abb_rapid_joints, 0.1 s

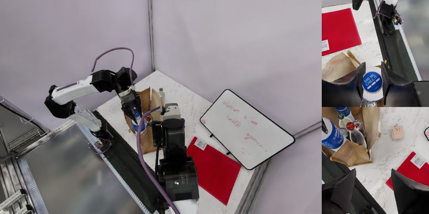R joints 47 65 95 -63 0 0, 183 -95 372, 55 63 -55, 76 -66 0, 59. L joints -33 71 85 -58 60 40, 153 44 348, -18 -92 -34, -98 19 0, 26. Camera -2 -240 858, 43 41 -80, 69 -72 0
T_ROB_R: MoveAbsJ [47.2,65.2,94.5,-62.9,-0.3,-0.1], vmax, fine, tool0;
T_ROB_R: g_MoveTo 59.4;
T_ROB_L: MoveAbsJ [-33.1,71.5,85.4,-57.8,60.2,40.4], vmax, fine, tool0;
T_ROB_L: g_MoveTo 26.4;

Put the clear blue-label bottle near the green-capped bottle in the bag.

T_ROB_R: g_MoveTo 59.6;
T_ROB_L: MoveAbsJ [-33.2,69.3,78.1,-52.3,59.7,39.9], vmax, fine, tool0;
T_ROB_L: g_MoveTo 0.0;
